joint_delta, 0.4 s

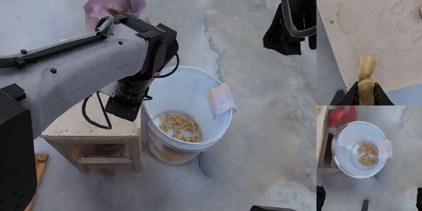R joints -12 77 99 -84 -7 -12, 277 -266 311, 49 3 -87, 3 -100 -1, 94. L joints -41 117 92 -70 -13 -109, 304 22 64, 8 23 -97, 92 -39 -1, 15. Camera 54 0 553, 46 -12 -88, -13 -99 7

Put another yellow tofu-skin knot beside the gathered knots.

L500497516486499499499
